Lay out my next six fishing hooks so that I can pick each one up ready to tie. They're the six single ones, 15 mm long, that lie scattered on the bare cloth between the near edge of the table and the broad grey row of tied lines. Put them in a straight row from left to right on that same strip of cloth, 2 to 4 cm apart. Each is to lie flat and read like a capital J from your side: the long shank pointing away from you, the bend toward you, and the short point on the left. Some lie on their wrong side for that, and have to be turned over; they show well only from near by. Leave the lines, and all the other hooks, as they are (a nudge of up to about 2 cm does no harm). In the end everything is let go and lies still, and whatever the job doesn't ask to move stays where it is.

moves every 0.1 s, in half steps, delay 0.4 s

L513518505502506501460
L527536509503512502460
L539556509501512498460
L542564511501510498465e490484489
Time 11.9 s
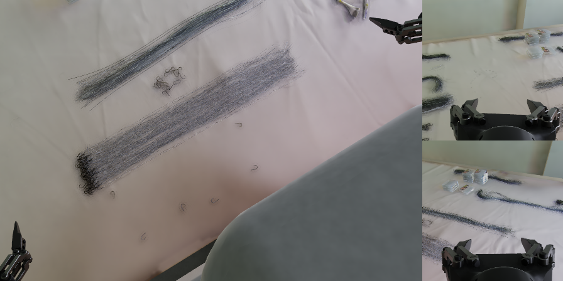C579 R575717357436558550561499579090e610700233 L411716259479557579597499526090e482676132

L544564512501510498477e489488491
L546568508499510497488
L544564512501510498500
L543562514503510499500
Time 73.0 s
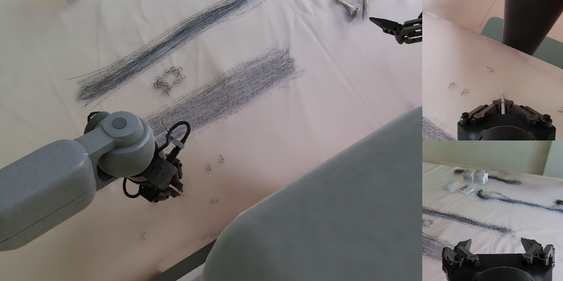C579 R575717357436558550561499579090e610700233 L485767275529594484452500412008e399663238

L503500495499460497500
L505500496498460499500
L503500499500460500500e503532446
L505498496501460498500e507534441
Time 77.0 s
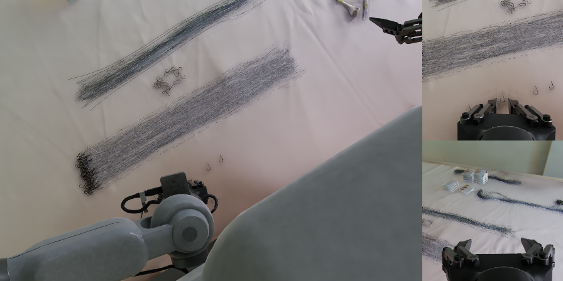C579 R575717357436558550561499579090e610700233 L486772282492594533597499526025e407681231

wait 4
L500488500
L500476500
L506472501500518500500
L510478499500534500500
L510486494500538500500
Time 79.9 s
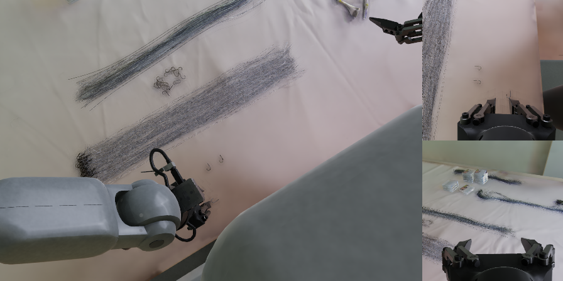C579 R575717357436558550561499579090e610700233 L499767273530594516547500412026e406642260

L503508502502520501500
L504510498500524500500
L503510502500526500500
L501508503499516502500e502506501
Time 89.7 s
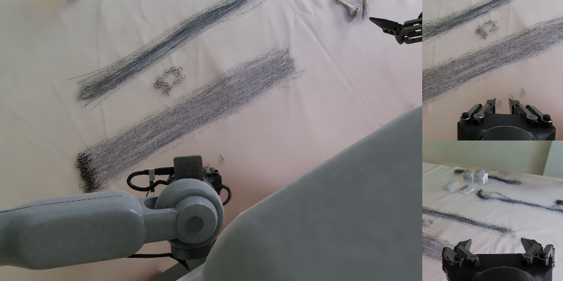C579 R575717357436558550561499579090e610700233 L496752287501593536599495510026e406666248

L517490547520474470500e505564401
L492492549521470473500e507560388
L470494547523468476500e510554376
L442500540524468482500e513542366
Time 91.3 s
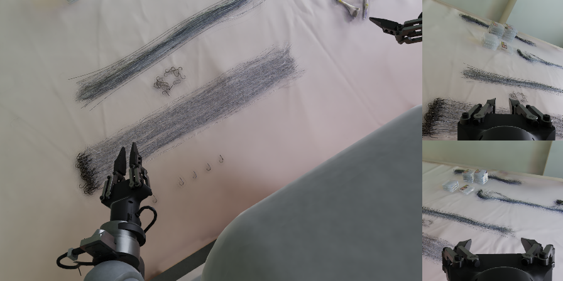C579 R575717357436558550561499579090e610700233 L458747293495546589589462525026e413675162

L515508419498542527500e483424481
L526510420497542521500e482432492
L533512424497542517500e482442499
L530512432496538514500e483452506
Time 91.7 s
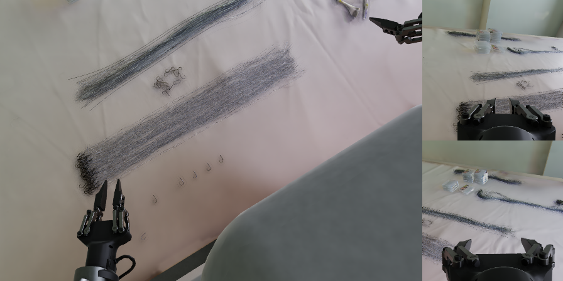C579 R575717357436558550561499579090e610700233 L455746277507542590598483500026e411659152

L526514439495534513500e483460509
L525510450497528510500e486470508
L518508462499520506500e490478508
L510506476498512503500e494488506
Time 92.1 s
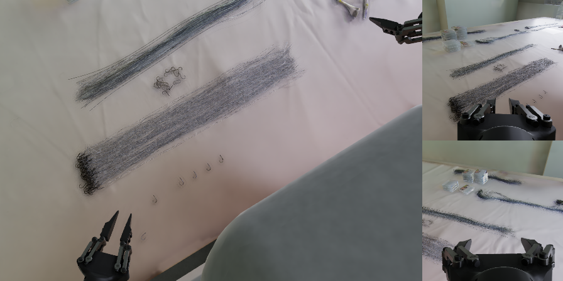C579 R575717357436558550561499579090e610700233 L462748262528545585596495471026e408647150

L502506489e496494502
L498504496
L498502496
L497502498
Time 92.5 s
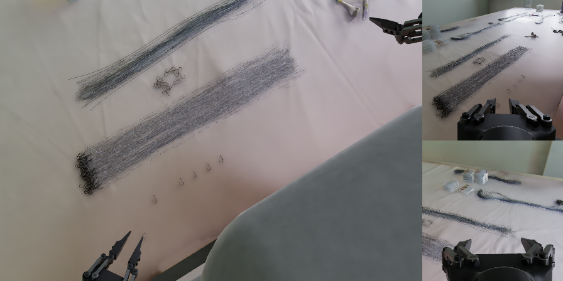C579 R575717357436558550561499579090e610700233 L467749254538548579590499457026e406642152

hold
hold
hold
L498532496
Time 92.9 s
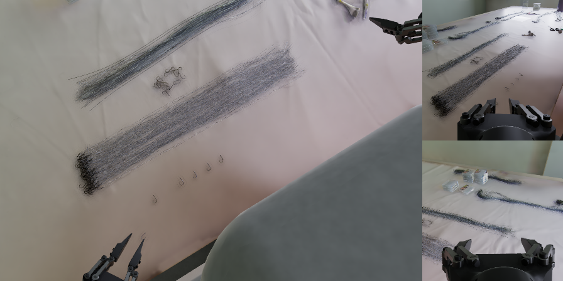C579 R575717357436558550561499579090e610700233 L467749254539548579590499456026e407643151

L497558494
L492566493
L489540498
L493532500
L496530500
L498532496
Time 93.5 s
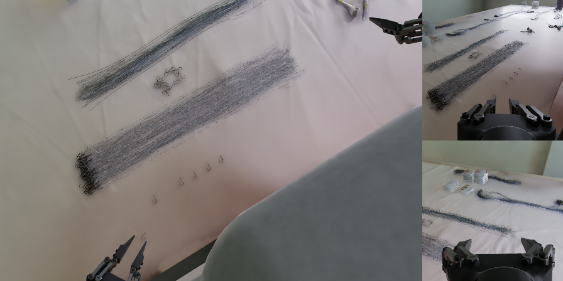C579 R575717357436558550561499579090e610700233 L467757253539548578590499455026e411649147

L497526498
L497520501
L497516501
L497514501
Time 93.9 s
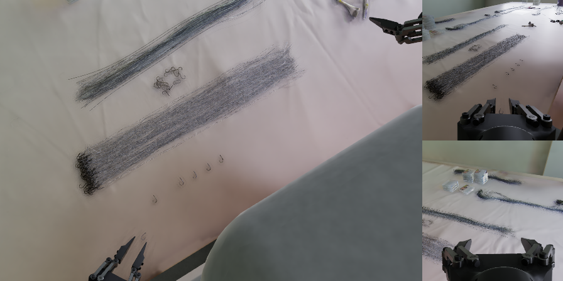C579 R575717357436558550561499579090e610700233 L466764252539549578590499456026e416655145

L497512501
L499512502
L500512500
L500508500
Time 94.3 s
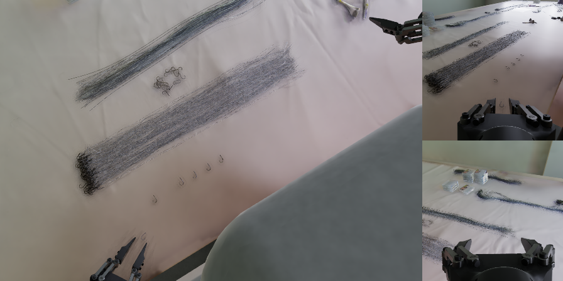C579 R575717357436558550561499579090e610700233 L466767252539549578590499456026e418658144

L497504501
hold
hold
hold
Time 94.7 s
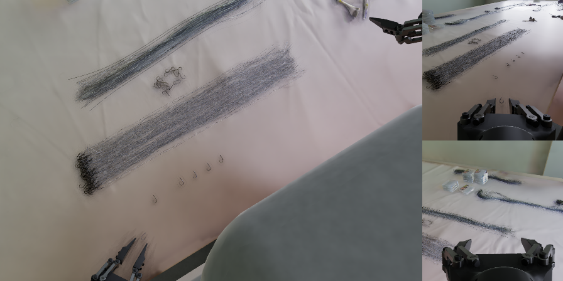C579 R575717357436558550561499579090e610700233 L466769252539549578590499456026e419660144

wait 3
L504506509
L509512517
L506514513
L502512504
L498510499
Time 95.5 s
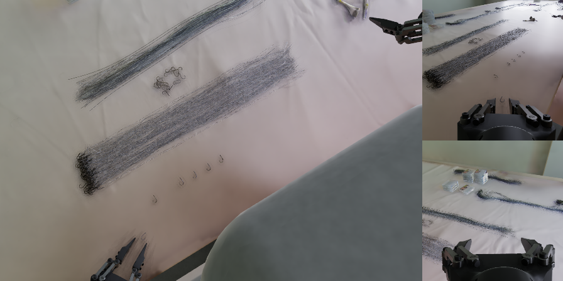C579 R575717357436558550561499579090e610700233 L466770252539549578590499456026e420661144

L499508497
L498508496499498502482
L498508496497498501482
L499508495497500501488
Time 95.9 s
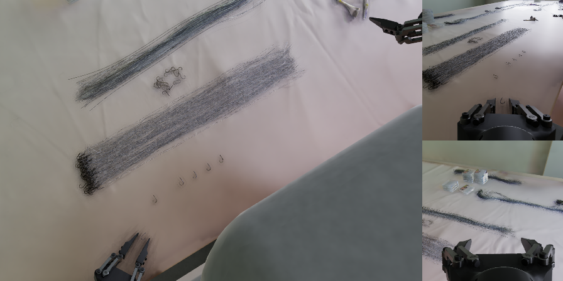C579 R575717357436558550561499579090e610700233 L467772254539548579590499456026e422664144

L499506495
L497506494
L499506495
L498506496
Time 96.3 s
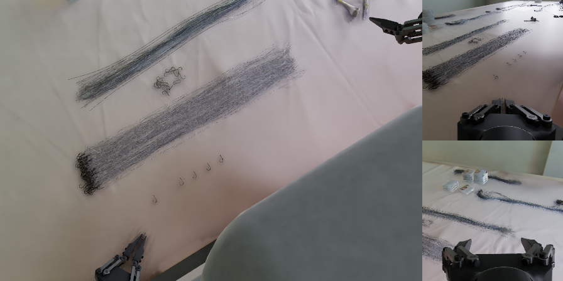C579 R575717357436558550561499579090e610700233 L467772255539548579590499456008e422665144

L498492496
L498480496
L501456498
L507434504
L508450507
L509476505
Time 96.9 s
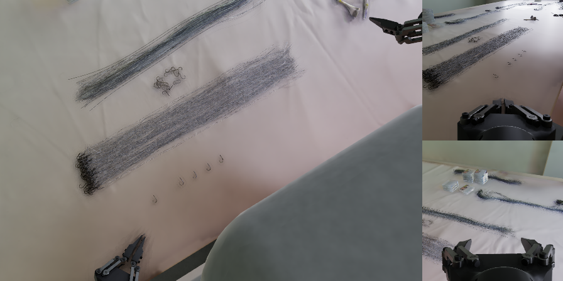C579 R575717357436558550561499579090e610700233 L466771253538550578590500456008e421662144

L505490503
L504492505
L503492506
L503490506
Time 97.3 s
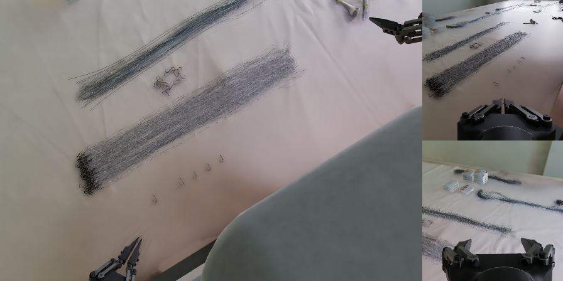C579 R575717357436558550561499579090e610700233 L466764253538549578590500456008e417656145

L504492505
L503496502
hold
hold
L500500500517522535500
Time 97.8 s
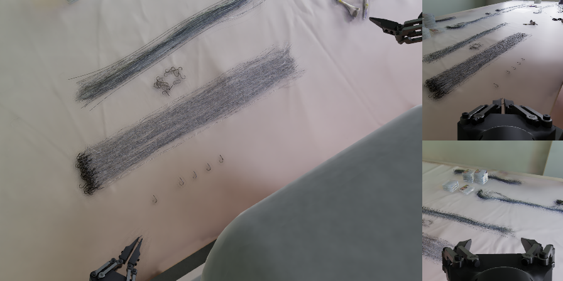C579 R575717357436558550561499579090e610700233 L467763254538549578590500456008e417656145

L500500500535544571500
L502498501541550580500
L503500499540550579500
L501502498539548581500
L501500498540548582500
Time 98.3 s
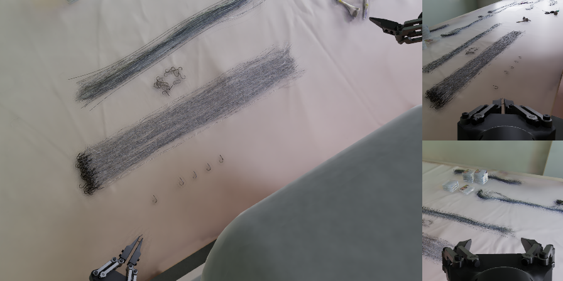C579 R575717357436558550561499579090e610700233 L466763254538549578578529444008e417656144

L504500500541550580500
L503502499540550582500
L496502500540550582500
L497502501539550581500
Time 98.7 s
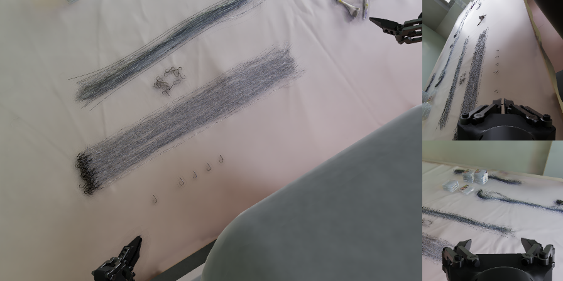C579 R575717357436558550561499579090e610700233 L466764254538548579521579442008e417656144

L495504501539550583500
L496502500540550582500
L496502500540550582500
L493504500540550582500
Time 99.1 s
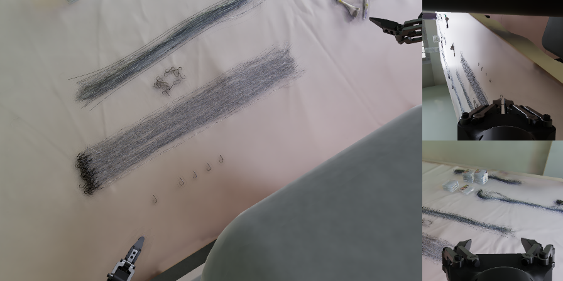C579 R575717357436558550561499579090e610700233 L467764254539548579452583473008e416657145

L496504500540550582500
L493504500541548584500
L495514501524526546500
L496522502506506510500
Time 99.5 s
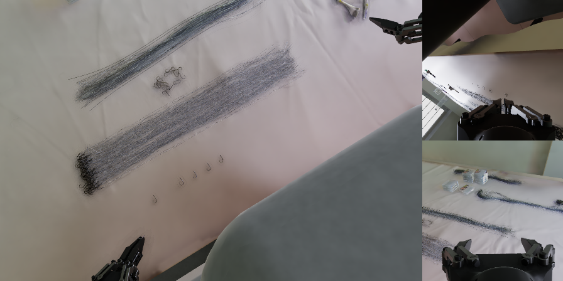C579 R575717357436558550561499579090e610700233 L467764254540548578411540521008e415657146

L496526500
L497520501
L497516501
L497514501
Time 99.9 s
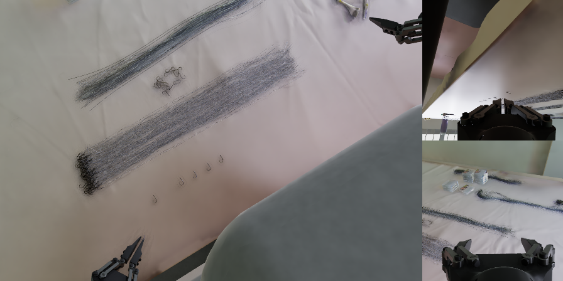C579 R575717357436558550561499579090e610700233 L466766254539548578410501544008e416659146

L497514501
L499512502e493508512
L499510502e490506513
L497512501
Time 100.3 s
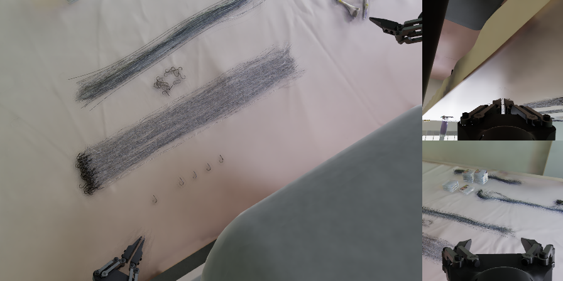C579 R575717357436558550561499579090e610700233 L466769254539548578410501544008e418662146

L496508500500500500519
L497504501500500500519
L497502501500500500514
hold
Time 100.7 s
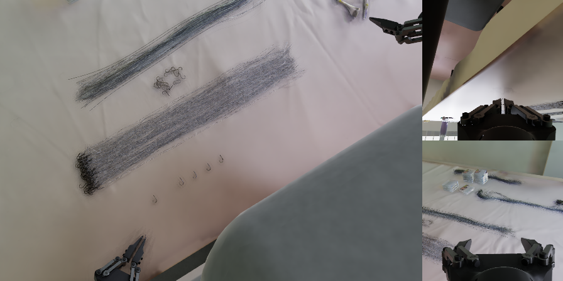C579 R575717357436558550561499579090e610700233 L466771254539548578410501544008e417663147

hold
hold
hold
hold
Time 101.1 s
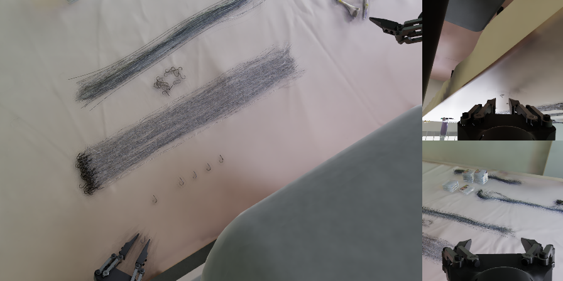C579 R575717357436558550561499579090e610700233 L466771254539548578410501544025e417663148

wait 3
L500488500
L500476500
L503478499487496506500
L503484499474492513500
L511480502470490512500
L511482502470490512500e471470518
L511482502468492511500e477484519
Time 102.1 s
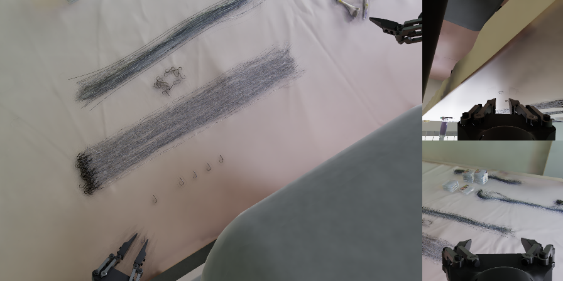C579 R575717357436558550561499579090e610700233 L464770253536553577410501543025e415660148

L510484503468492511500
L509484508471492511500
L508486510471492511500
L506486510471490511500
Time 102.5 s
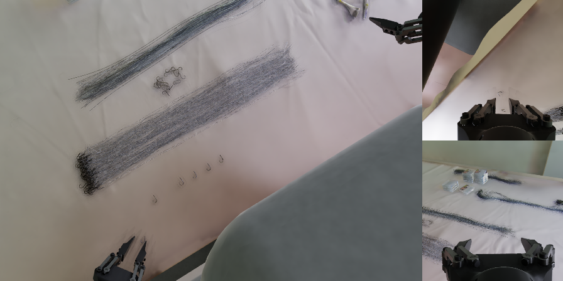C579 R575717357436558550561499579090e610700233 L464769252524574563406501535025e411656150

L505486512470490508500
L503490511470490508500e496562546
L499492513469490510500e428536623
L502496508469494510500
